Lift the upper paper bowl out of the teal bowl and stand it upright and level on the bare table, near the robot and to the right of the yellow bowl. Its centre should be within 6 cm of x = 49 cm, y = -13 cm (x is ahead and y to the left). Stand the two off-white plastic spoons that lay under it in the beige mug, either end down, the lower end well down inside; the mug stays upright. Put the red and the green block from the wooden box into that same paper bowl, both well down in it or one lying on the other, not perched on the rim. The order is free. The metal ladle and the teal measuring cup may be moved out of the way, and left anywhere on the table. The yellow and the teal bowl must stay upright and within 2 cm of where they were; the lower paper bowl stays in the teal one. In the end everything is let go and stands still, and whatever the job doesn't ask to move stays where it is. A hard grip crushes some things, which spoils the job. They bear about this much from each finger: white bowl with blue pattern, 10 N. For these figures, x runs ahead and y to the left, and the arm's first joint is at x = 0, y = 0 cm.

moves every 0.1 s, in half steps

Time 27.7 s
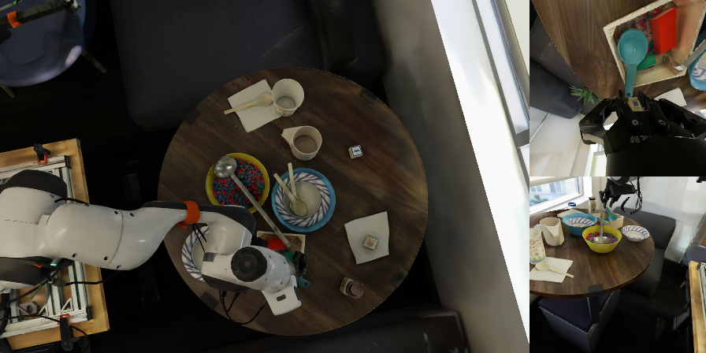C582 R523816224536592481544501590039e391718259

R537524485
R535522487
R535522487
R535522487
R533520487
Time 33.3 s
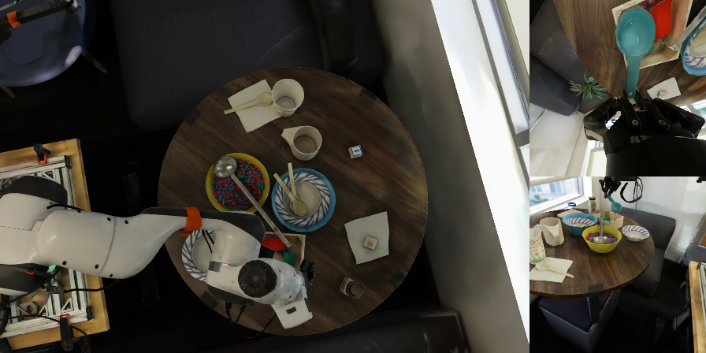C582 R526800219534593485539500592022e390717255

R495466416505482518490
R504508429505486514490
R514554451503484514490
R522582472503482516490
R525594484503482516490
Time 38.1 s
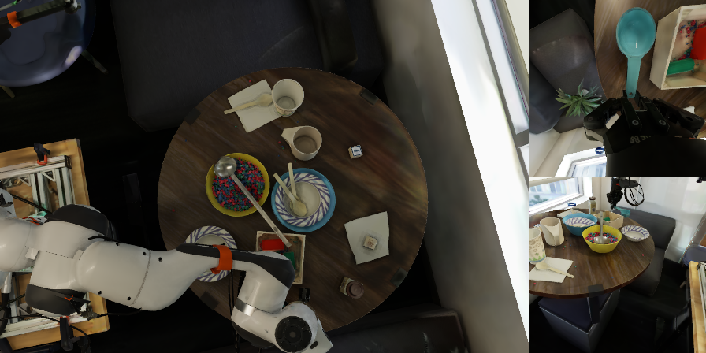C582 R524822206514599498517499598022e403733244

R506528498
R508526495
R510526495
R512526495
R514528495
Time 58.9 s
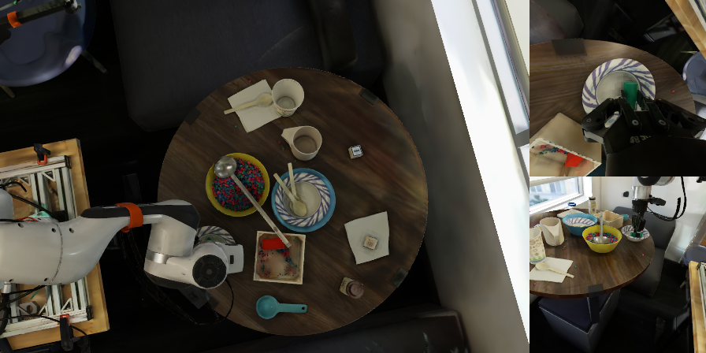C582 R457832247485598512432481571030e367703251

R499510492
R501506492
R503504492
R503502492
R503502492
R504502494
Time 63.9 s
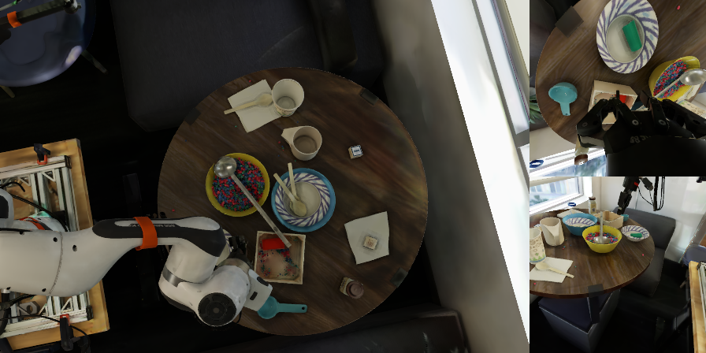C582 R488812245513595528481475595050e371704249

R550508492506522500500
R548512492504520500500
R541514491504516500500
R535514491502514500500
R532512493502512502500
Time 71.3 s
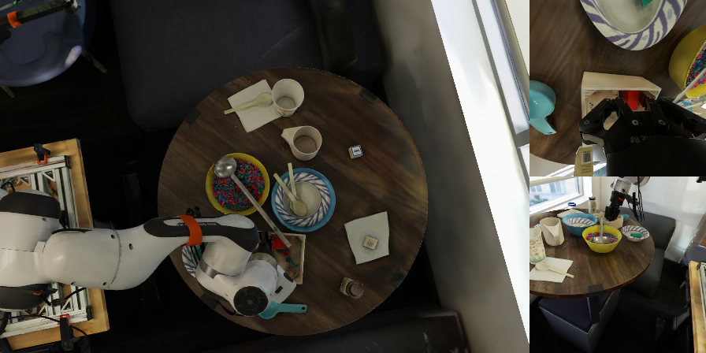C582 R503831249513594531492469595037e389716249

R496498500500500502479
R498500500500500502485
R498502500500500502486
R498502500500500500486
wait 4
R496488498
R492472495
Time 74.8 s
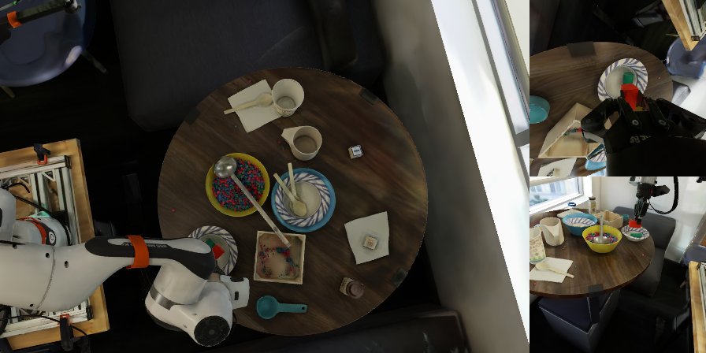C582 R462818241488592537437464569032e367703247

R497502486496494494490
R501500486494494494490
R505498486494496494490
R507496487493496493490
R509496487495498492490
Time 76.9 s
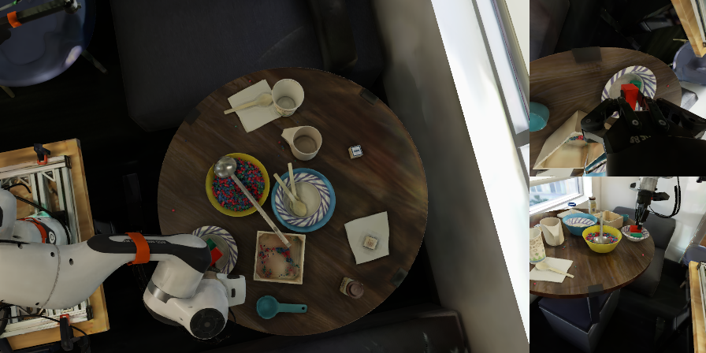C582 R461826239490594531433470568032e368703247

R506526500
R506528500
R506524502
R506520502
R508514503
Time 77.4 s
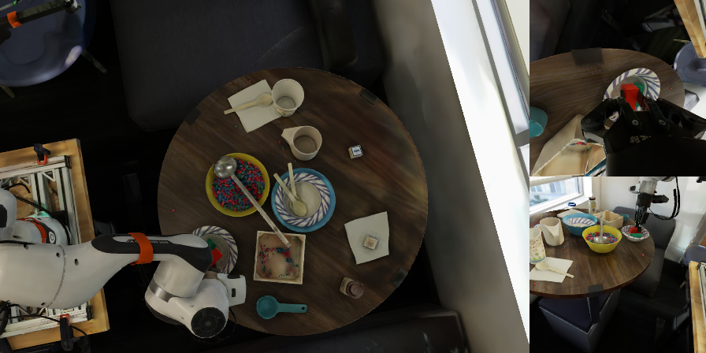C582 R461829238489595531433470568032e369704247

R508510503
R508508503
R508508503
R508506503
R508506503
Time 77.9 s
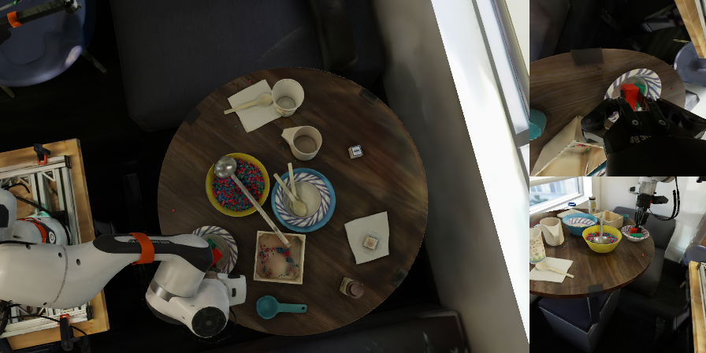C582 R461830238489595531433470568032e370704246

R508502503
R508500501
R506498502
R504496500
hold
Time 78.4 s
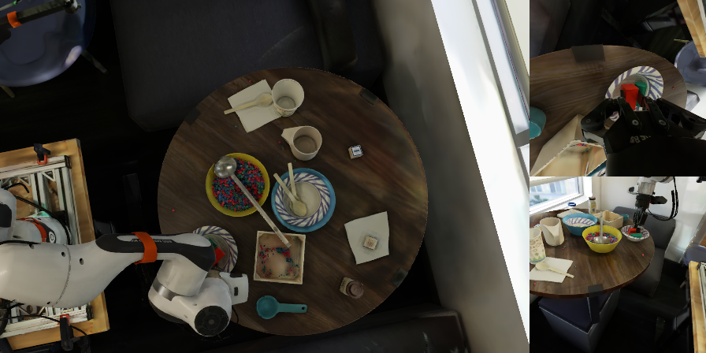C582 R462830239489595531433470568032e371705246

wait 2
R496500500
R496500502
R496500502
R496500502
R496500500
R496500500
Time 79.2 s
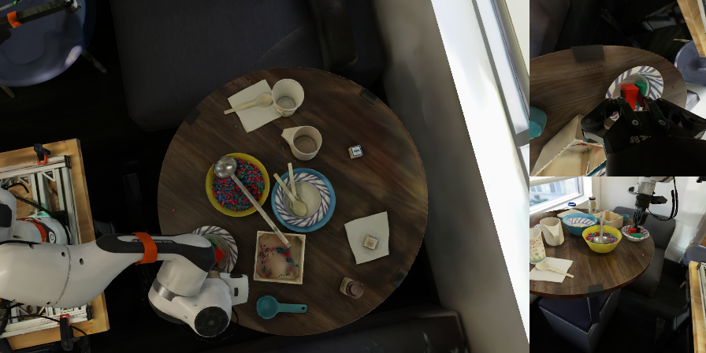C582 R462830239489594531433470568032e371705247

hold
hold
hold
R498500500500500498514
R498500500500500498506
R498500500500500498506
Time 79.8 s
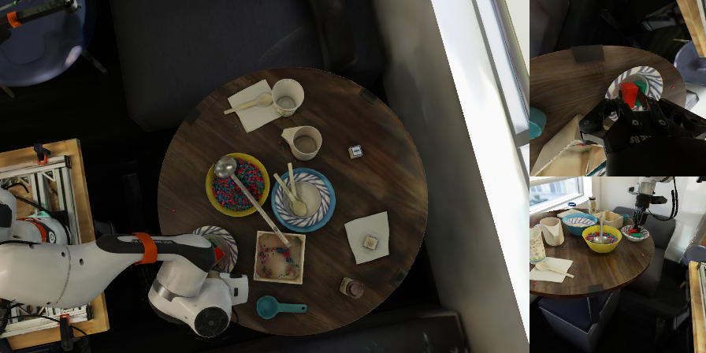C582 R462830239489594531433470568038e371705247

hold
hold
hold
hold
hold
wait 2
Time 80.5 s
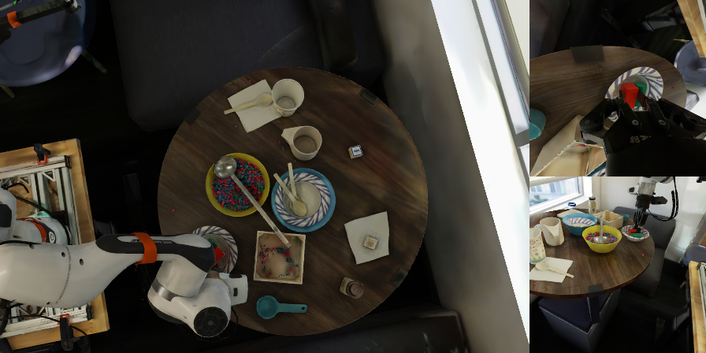C582 R462830239489594531433470568038e370704247

hold
R500466500
R500438500
R516430523496488500500
R528432544492474501500
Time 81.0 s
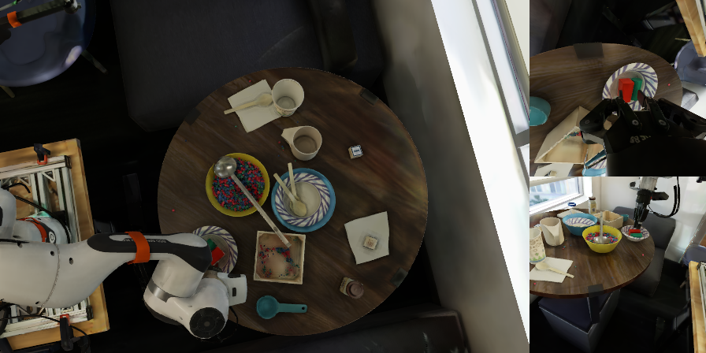C582 R463823240491595531431472567038e368703247

R532450548490470501500
R543466557488464501500
R547474558486458501500
R542482545486464503500
R546488542486460503488
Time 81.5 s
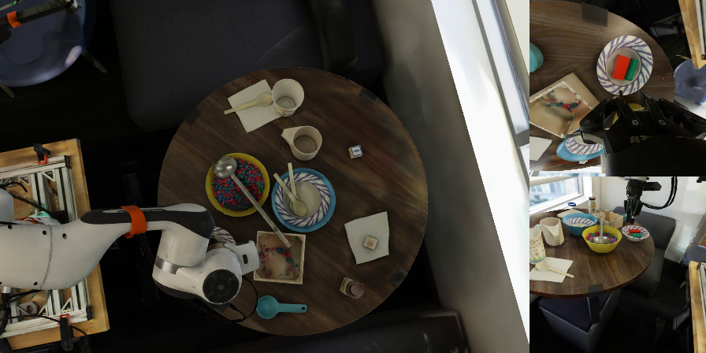C582 R469815252490597523417479551037e367703251

R549492540484454503488
R554494544482448501491
R558494550482446501500
R558494553482446501500
R560494551482444499500
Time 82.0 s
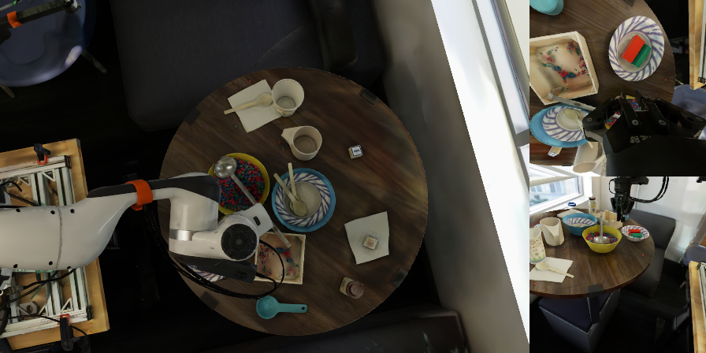C582 R477812263488599510404486524026e372705254

R560496551482444499500
R562496551482444499500
R562496551480446500500
R562496551480446500500
R562496551480446500500
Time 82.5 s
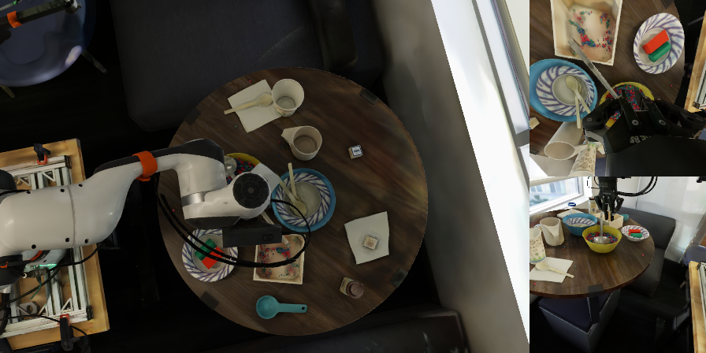C582 R486810274491600497401491490026e378708259

R564496551482446499500
R564496551482446499500
R564496551480446500500
R567494555480448500500
R567494557482454499500
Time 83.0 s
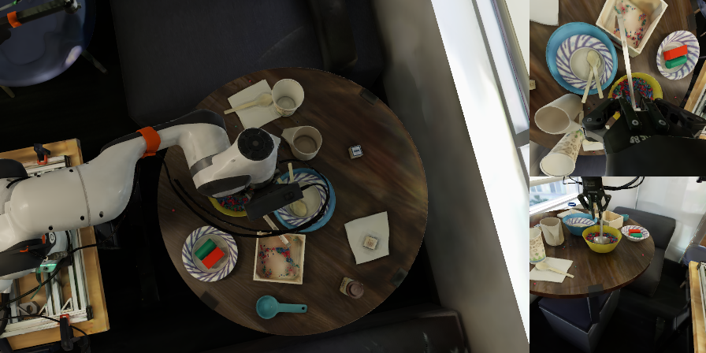C582 R494807286498599485410492458026e383712263

R562496549486464499500
R557498540488472499500
R551500530488478501500
R544500523490482501500
R540502519490486503500
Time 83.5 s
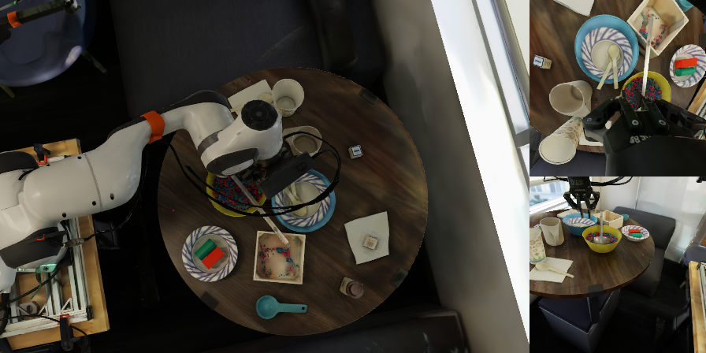C582 R501805294504598481419492442026e387716267

R533504515492488503500
R531504512492490503500
R529506510492492503500
R527504510492492503500
R527504510492492501500
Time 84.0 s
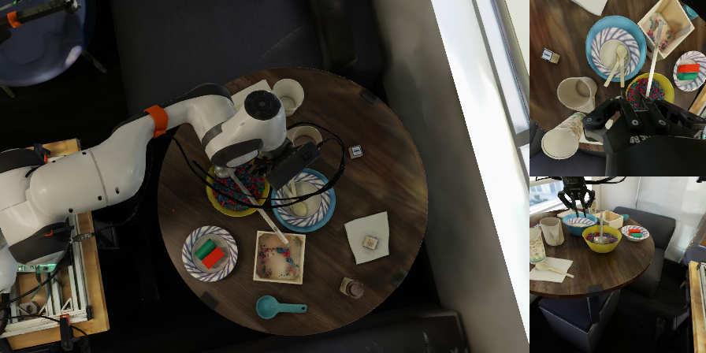C582 R504804298506598479423491437026e390719269

R523506506492494501500
R518508503494498502500
R516508499494500502500
R514510495494502502500
R514510495494502502500
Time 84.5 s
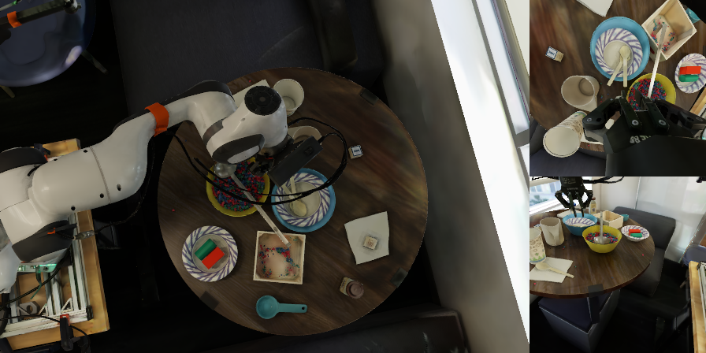C582 R505804299507597479424491435026e391720270

R511510493494502502500
R512508497
R512504499
R508500499
R504498500
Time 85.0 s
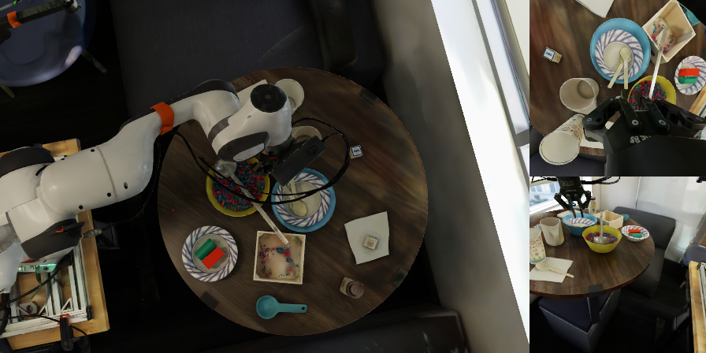C582 R507805298505597476424488435026e393722271

hold
R498498498
R496498498
R496500498
R496500498
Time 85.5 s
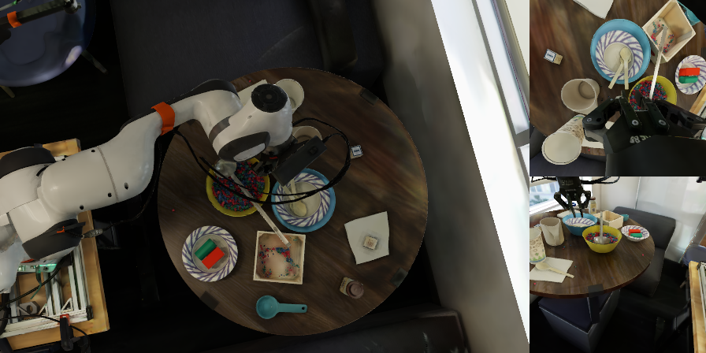C582 R507805298505597476424489436026e393722270

R496500498
R496500498
R496500498
R496500498
R496500498
R496500498
R496498498
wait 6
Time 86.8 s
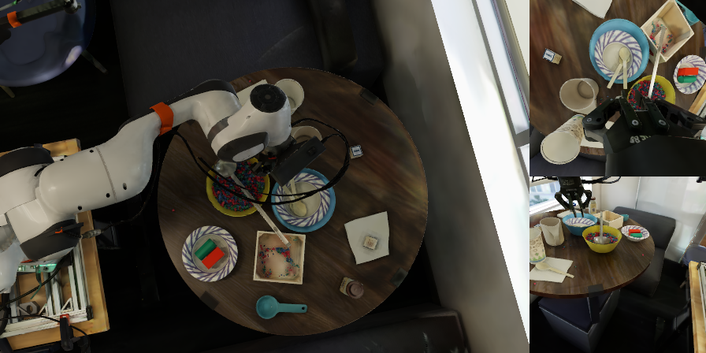C582 R507805298505597476424488436026e393722270

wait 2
R506522498
R510538495500502498500
R510538495
R511542493
R512542495
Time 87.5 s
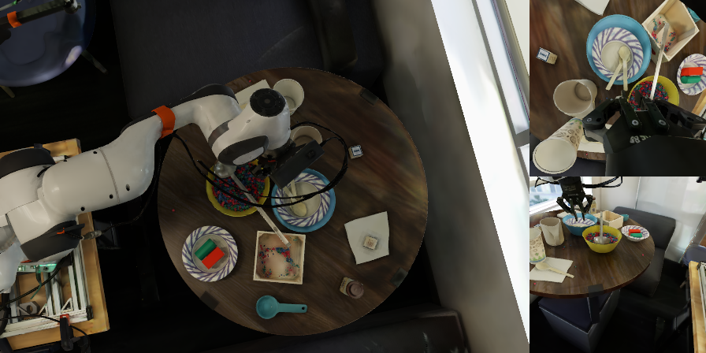C582 R506809297505597476423489437026e393722270

R512542495
R514538495
R514534495
R514526495
R514524495
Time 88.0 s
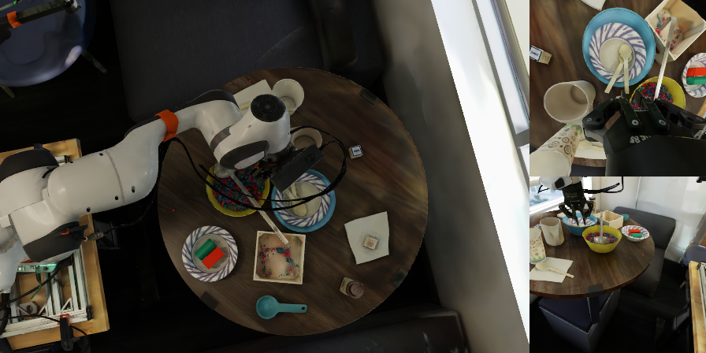C582 R507815296505597476423489437026e394723269

R514524497
R514526497
R512524497
R512518497
R512514497
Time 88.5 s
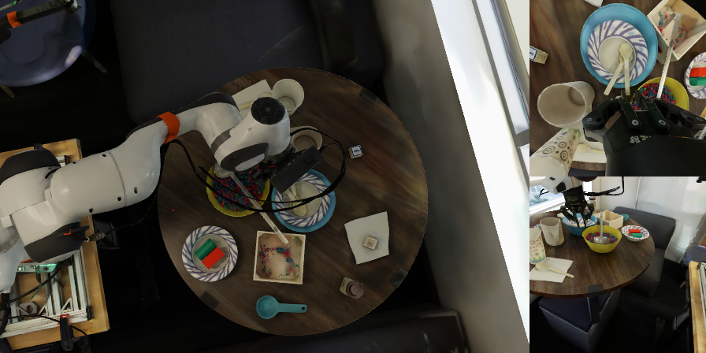C582 R506817296505597476423489437026e394723269

R514510499
R514508499
R514508499
R514508499
R512508499
R510506501
R508502503
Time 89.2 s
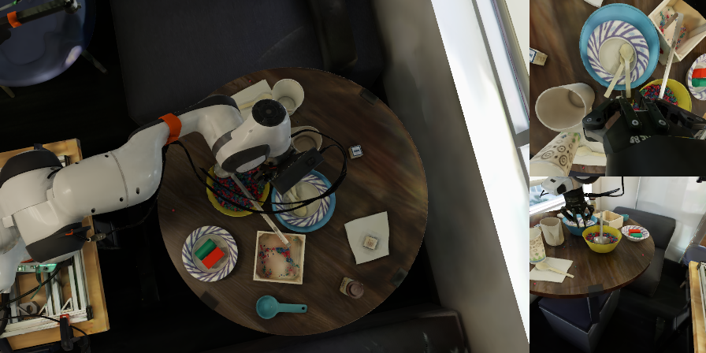C582 R507819295505597476423489437026e395724269

R506498504
R504496504
R502496502
R500498502
hold
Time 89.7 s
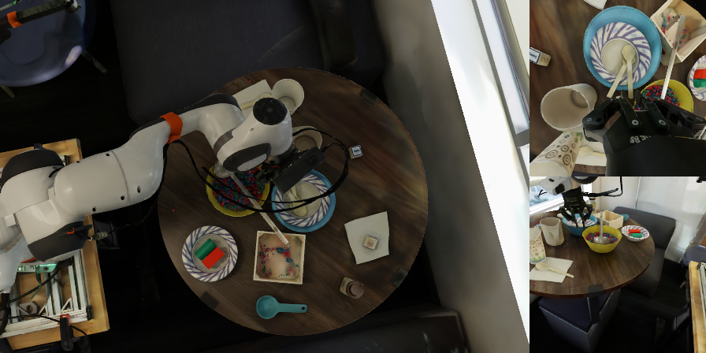C582 R509818296506597476423490437026e395724270

R496500498
R496500498
R496500498
R496500498
R496500498
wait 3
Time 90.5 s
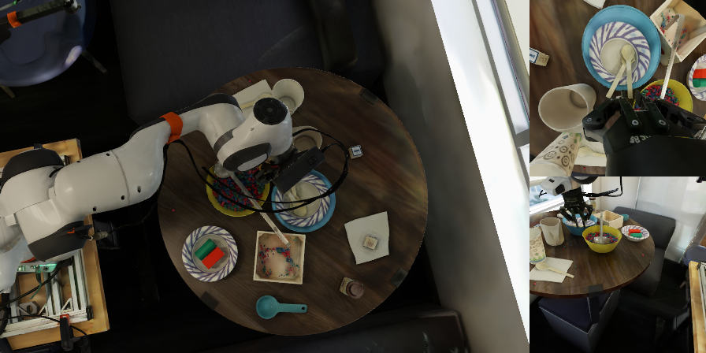C582 R508818295506597476423489437026e395725270

R498498500500500502473
R498498500500500502473
R500498502500500500475
R500500502502500500486
R500502502502500500491
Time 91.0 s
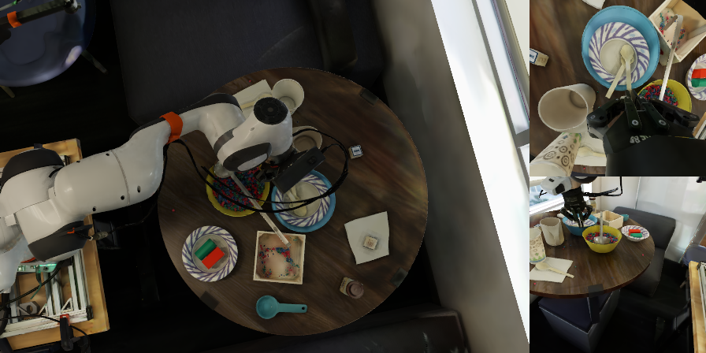C582 R508818295505597476423488437009e395724270

R500502502502500500491
R500502502502500500491
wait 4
R500484502
R500466502
R500428502
R496398500
R494392502512508505491
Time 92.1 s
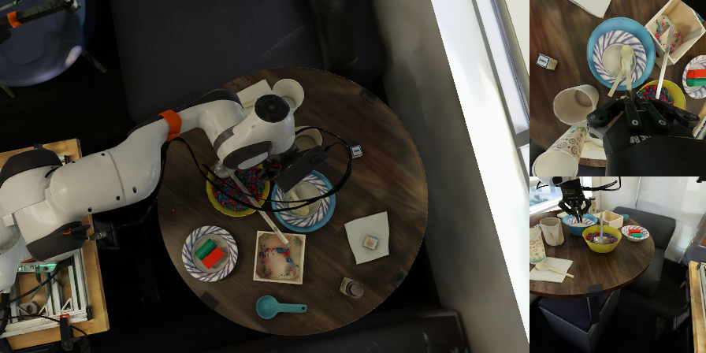C582 R509810296506597477422490438009e395724270

R493400509523516506491
R495416510533522507491
R500428506537526509491
R503434508539528509491
R505434510539530509491
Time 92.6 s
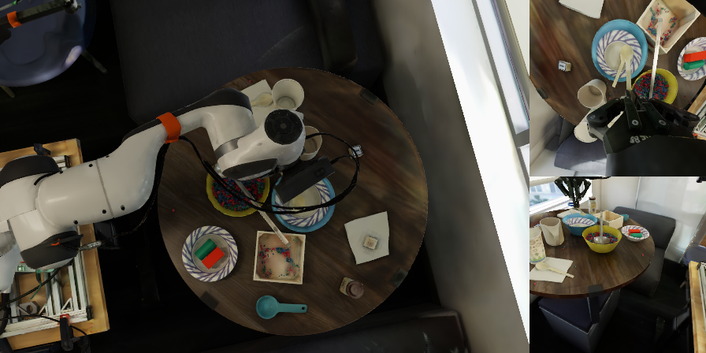C582 R510795298501600497413499450009e394722266

R505434518539532509491
R508436521539532509491
R510438525539532509491
R514440527539532509491
R521442532539532509491
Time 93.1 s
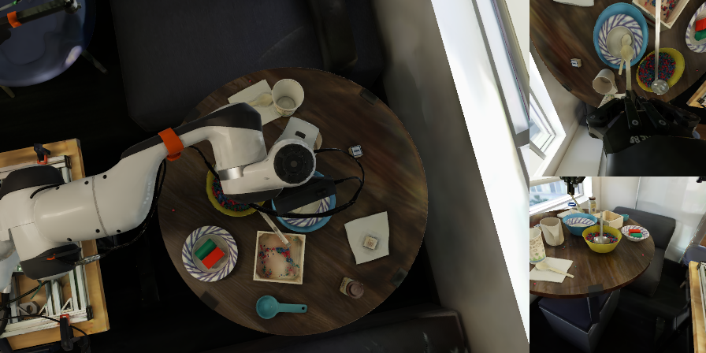C582 R512783302499597523405506470009e395723261

R525442536541532509491
R532452544541532511491
R538458549541532511491
R543474555541532511491
R549484560541532509491
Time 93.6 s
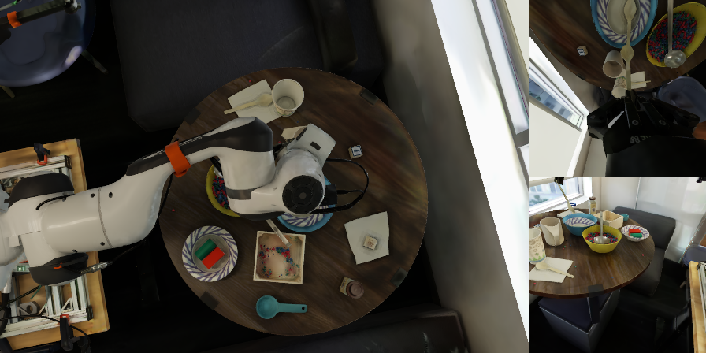C582 R517775311501588547401506491009e398726259

R553492560539532507491
R551494556537530507491
R540494543529524506491
R535492533522520504491
R528490528518516503491
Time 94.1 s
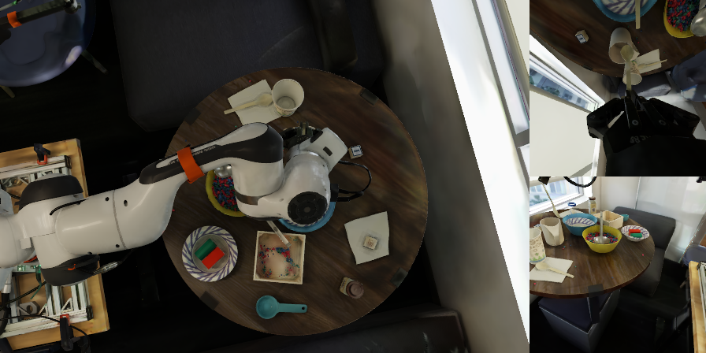C582 R524775320507578563400503508009e401729258

R526488526514514503491
R522490522512512501491
R522492518512510501491
R519492517510508501491
R519494515510508501491
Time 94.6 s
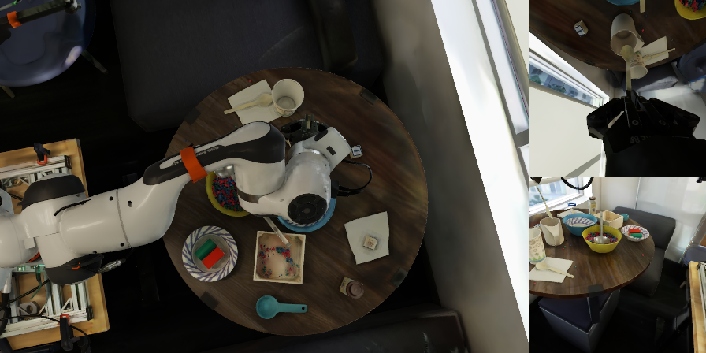C582 R527774324510573567401501514009e402731259

R519494515510508501491
R517494513508506501491
R513496507506504502491
R510496503
R508496501
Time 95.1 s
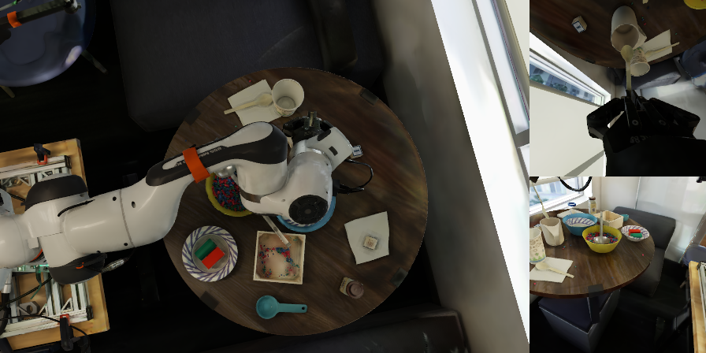C582 R529773326511571569401500516009e403732259

R508494501
R506494502
R506496500
R504498498
R504500498
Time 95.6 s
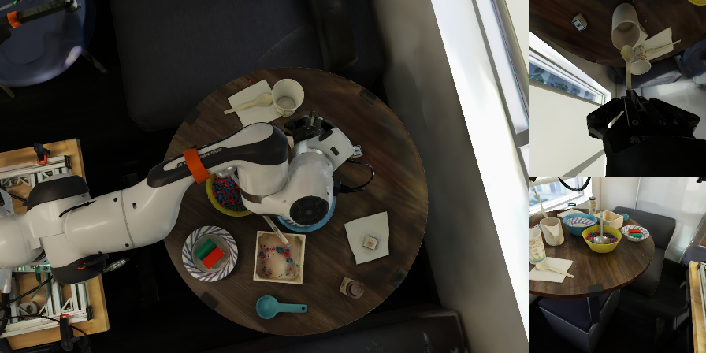C582 R530773326512570570401499517009e404733259

hold
hold
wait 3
R495526492
R491550489496500500491
R491578483
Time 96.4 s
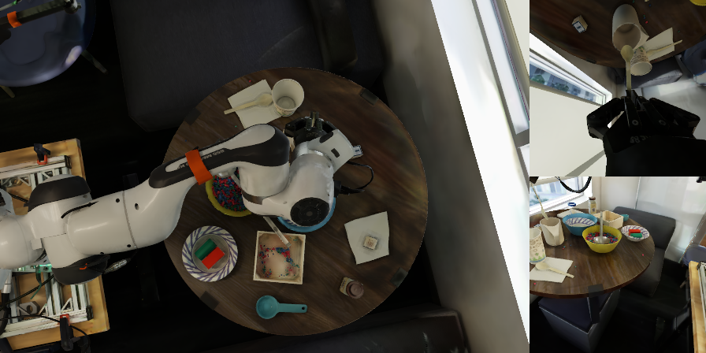C582 R530776326512570570402499518009e404733258

R488594481
R486584481
R487574483
R485558487
R485548489
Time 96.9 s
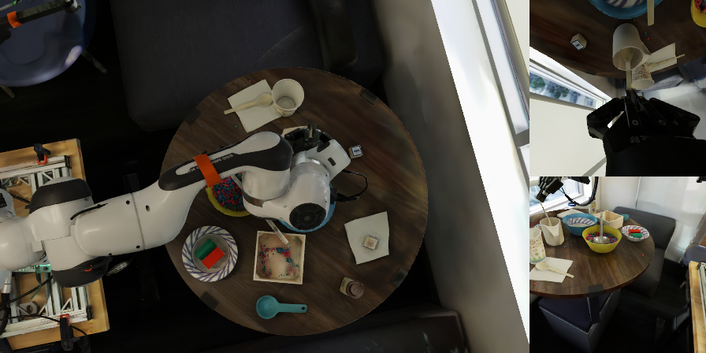C582 R530790323512572569402499518009e404734257

R487540493
R487534493
R490526495
R490522495
R490520495
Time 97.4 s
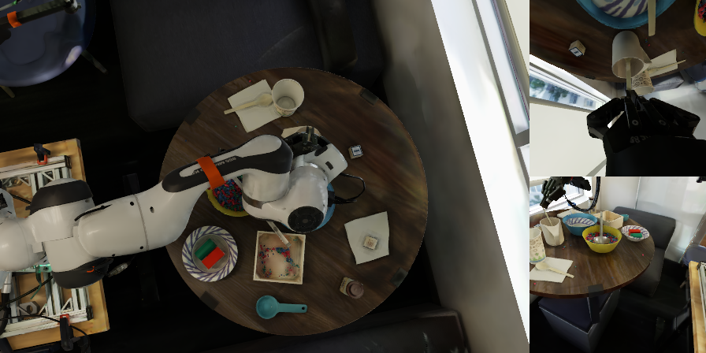C582 R529796322511572569402499518009e404734256

R490520495
R490522497
R490520497
R492514497
R492508499
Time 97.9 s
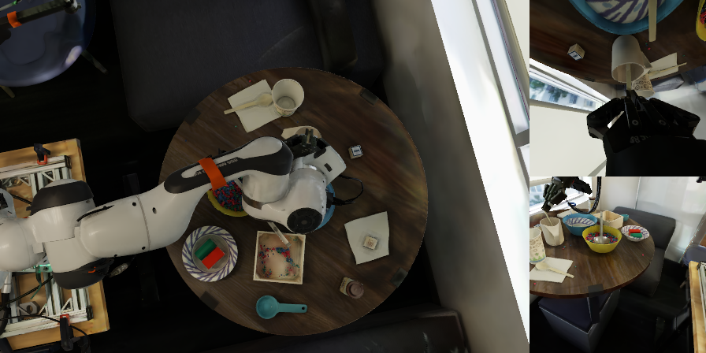C582 R529799321511572568402499518009e405734256

R492504499
R492502499
R492502499
R492502497
R492500497
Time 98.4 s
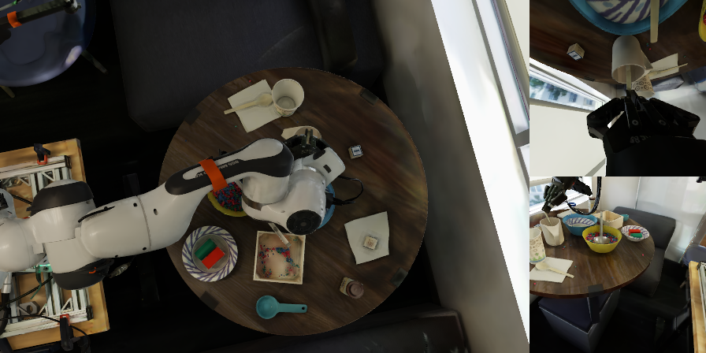C582 R529800321512571570401499517009e405734256

R492496497
R492494499
R494494498
R496496500
hold
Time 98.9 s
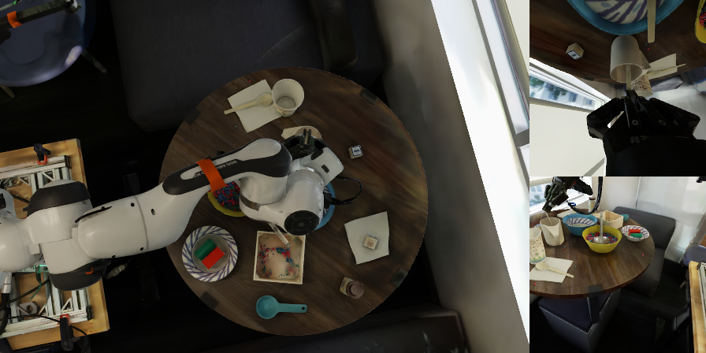C582 R528799321512571570401500517009e404733256

hold
hold
hold
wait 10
R504500500500502500519
R504500500500502500519
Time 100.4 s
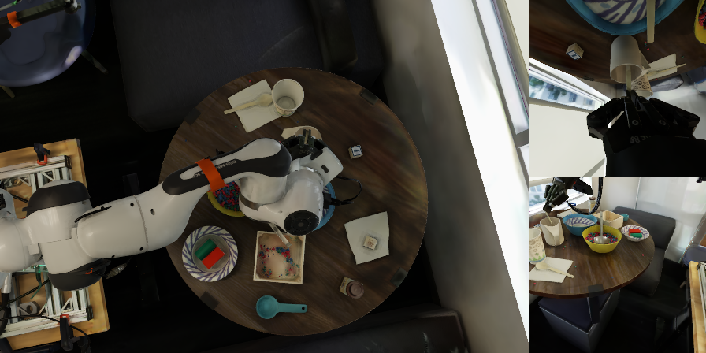C582 R528799321512571569401500517013e404732256

R502500500500500500519
R502502500500500500510
hold
hold
hold
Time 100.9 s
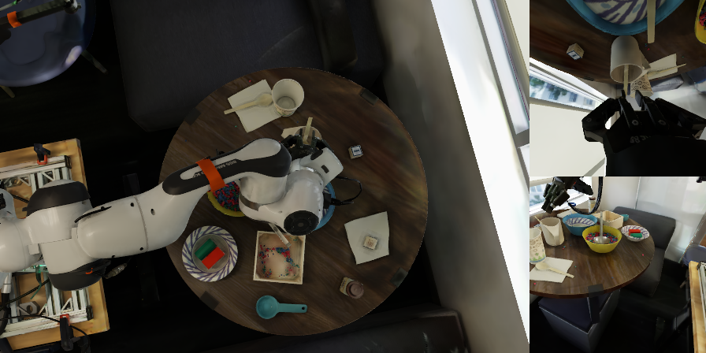C582 R528799321512571569402500517028e403732255

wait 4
R496474476
R492450452
R482462447484496499500
R466480451468490501500
R459502465454484502500
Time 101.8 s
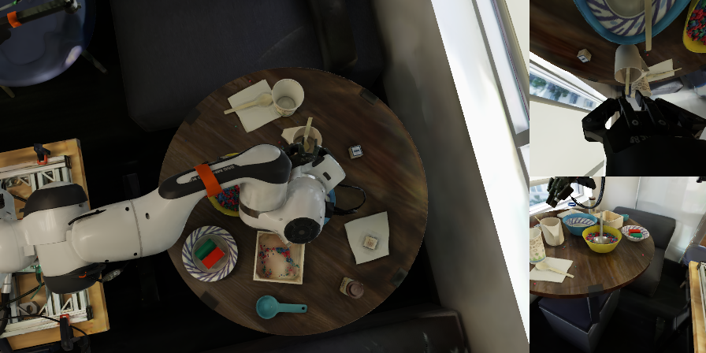C582 R528796314512575565401503516028e402731255

R460514477446484504500
R465518483444484502500
R468518480442484503500
R472516476442486503500
R474514472442486503500
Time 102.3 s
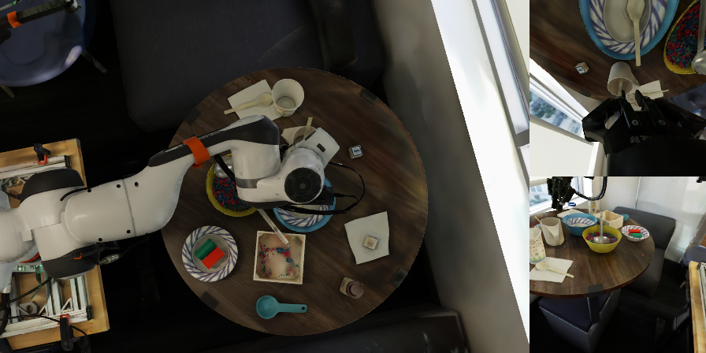C582 R523799312507593537400506503028e401730262

R478514470442486503500
R479516470442486501500
R484520471442486501500
R486522473446488500500
R492516477458492501500
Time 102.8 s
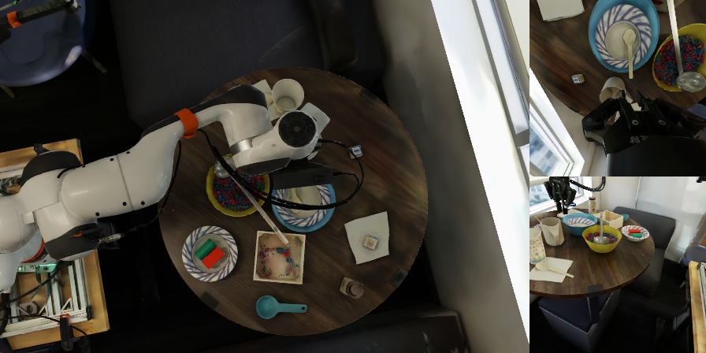C582 R519802309505600505401505491028e401731271

R494514476466494501500
R494512472472496500500
R492512471472496500500
R488512473472496500500
R488510477474496502500
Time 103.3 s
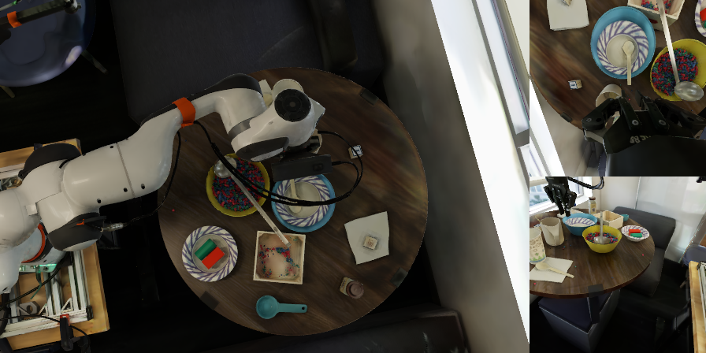C582 R518805307505599490401504486028e401733275

R488506481480498502500
R493502483486500501500
R497500484490502501500
R497500484492502501500
R497500484494502500500
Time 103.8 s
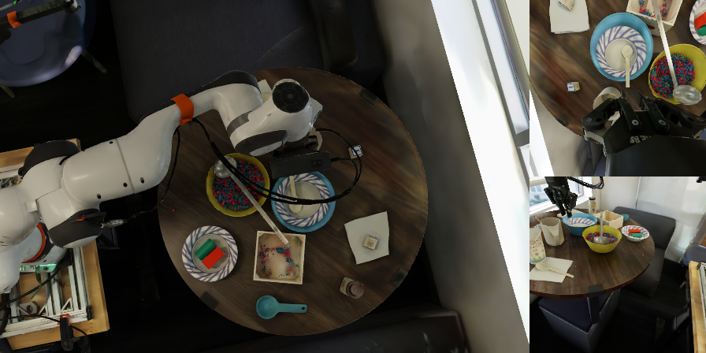C582 R517805306505599485401503485028e401734276

R497500490
R498500494
R496500498
hold
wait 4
R500520496
